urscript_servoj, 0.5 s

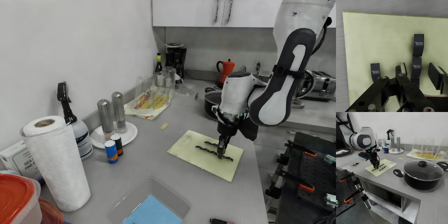R joints 8 25 1 -148 -13 173 14, 414 93 18, 0 0 -100, -14 99 0, 38. Camera 259 645 495, 56 -69 -47, -77 -63 1
servoj([0.1455, 0.4383, 0.0221, -2.5846, -0.2240, 3.0236, 0.2465])
rq_move(144)

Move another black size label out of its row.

servoj([0.1420, 0.4263, 0.0263, -2.5881, -0.2211, 3.0144, 0.2441])
rq_move(254)
